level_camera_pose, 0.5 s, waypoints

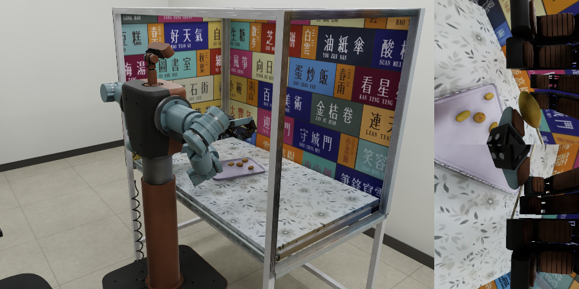R 137 635 1814, 20 98 -9, -97 18 -15, 3, tips -66 -83 96, -68 -96 101, -42 -97 92, -14 -82 62, 5 -92 53. L 72 654 1994, 44 86 24, 73 -50 45, 26, tips -73 81 102, -71 113 107, -50 127 108, -12 83 62, 8 92 53. Camera 851, 0 34 94, 100 0 0
R534659703520598491403518485003t500500500i500500500m500500500r500500500l500500500 L518664749544586524573450545026t500500500i500500500m500500500r500500500l500500500

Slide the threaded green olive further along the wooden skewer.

R534659704520598492403518485001t500500501i500499501r500500499 L518664748545586523574450546014t502502497m505487494r500500499
